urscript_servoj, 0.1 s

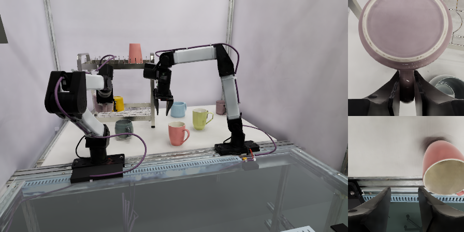R joints 65 104 95 -73 10 69, 149 20 161, 22 7 -97, -8 -99 -9, 39. L joints -16 44 33 -16 -22 -6, 281 290 190, 90 13 -41, 11 -99 -7, 16. Camera -824 188 469, 92 -22 -31, -23 -97 0
servoj([1.1322, 1.8068, 1.6652, -1.2823, 0.1699, 1.2029]) # right
rq_move(145) # right
servoj([-0.2738, 0.7610, 0.5775, -0.2794, -0.3760, -0.1033]) # left
rq_move(211) # left

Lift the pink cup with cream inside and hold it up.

servoj([1.1361, 1.8135, 1.6446, -1.3856, 0.1623, 1.1893]) # right
rq_move(141) # right
servoj([-0.2695, 0.7457, 0.5690, -0.1110, -0.3818, -0.1035]) # left
rq_move(255) # left
